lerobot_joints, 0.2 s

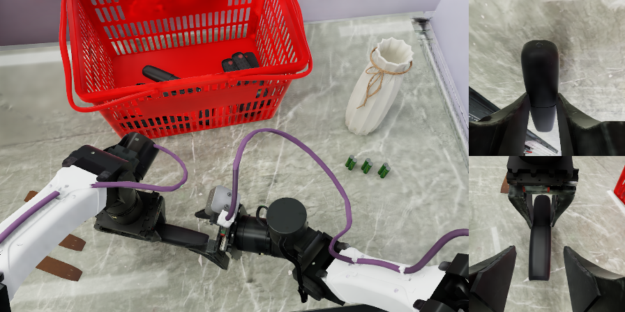R joints 48 95 36 46 -27 -7, 236 68 130, 24 95 -20, 97 -24 2, 56. L joints -24 97 67 -61 0 -100, 255 149 77, 0 0 -100, 97 -25 0, 32. Camera 14 0 870, 44 0 -90, -1 -100 0
{"right_j1.pos": 48.1, "right_j2.pos": 95.3, "right_j3.pos": 36.5, "right_j4.pos": 46.0, "right_j5.pos": -27.3, "right_j6.pos": -6.8, "right_grip.pos": 60, "left_j1.pos": -24.4, "left_j2.pos": 96.7, "left_j3.pos": 66.9, "left_j4.pos": -60.6, "left_j5.pos": -0.1, "left_j6.pos": -100.3, "left_grip.pos": 34}

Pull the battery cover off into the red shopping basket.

{"right_j1.pos": 49.9, "right_j2.pos": 99.0, "right_j3.pos": 38.7, "right_j4.pos": 46.4, "right_j5.pos": -25.1, "right_j6.pos": -5.6, "right_grip.pos": 60, "left_j1.pos": -24.8, "left_j2.pos": 96.6, "left_j3.pos": 69.0, "left_j4.pos": -63.6, "left_j5.pos": 0.2, "left_j6.pos": -100.7, "left_grip.pos": 0}
